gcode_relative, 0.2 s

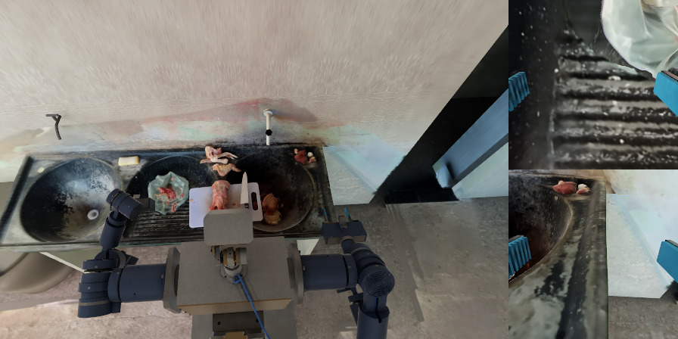R 310 -433 74, 94 0 -35, 1 -100 3, 92. L 392 436 17, 27 2 -96, 3 -100 -2, 92. Camera -185 -44 1234, 53 -3 -85, -6 -100 0

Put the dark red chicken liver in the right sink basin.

T1 G91 G1 X5.8 Y2.8 Z-0.4 A0.1 B0.7 C-0.9 S91.6
T2 G91 G1 X-0.9 Y-2.5 Z6.0 A-0.6 B0.2 C-0.1 S91.7
